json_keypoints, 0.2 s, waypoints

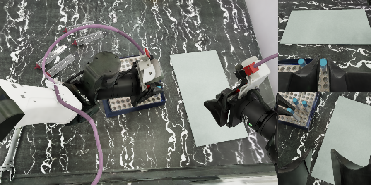R 262 -250 165, 73 46 -51, 53 -85 0, 36. L 310 -123 112, 26 -95 -17, -97 -25 -4, 14. Camera 23 15 703, 41 -13 -90, 1 -99 14
{"right": {"points": [175.1, -305.0, 226.2, 247.3, -225.8, 165.3, 277.4, -273.6, 165.0]}, "left": {"points": [278.9, -9.1, 132.8, 293.3, -127.5, 111.6, 326.0, -119.0, 112.8]}}

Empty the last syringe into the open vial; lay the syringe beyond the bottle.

{"right": {"points": [174.8, -304.8, 226.0, 247.2, -226.0, 164.8, 277.1, -273.8, 164.6]}, "left": {"points": [277.4, -9.5, 147.3, 298.0, -126.7, 128.7, 317.3, -121.8, 129.8]}}
